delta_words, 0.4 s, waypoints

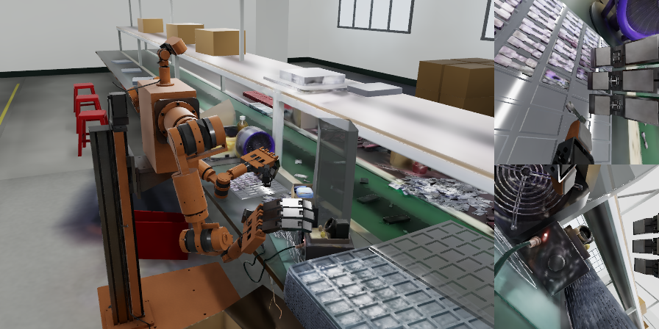R 158 717 1378, 88 33 34, -37 2 93, 114, tips -129 -30 147, -226 -162 111, -205 -196 107, -177 -221 95. L 100 846 2040, -8 99 9, -5 -9 99, 29, tips -132 65 124, -124 96 121, -101 124 123, -78 149 112. Camera 860, 0 34 94, 100 0 0

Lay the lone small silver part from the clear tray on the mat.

R right 0t500500500i501500501m501501501r501500501 L right 3 down 2 away 3 close 8t500500500i506494498m507493497r506493497
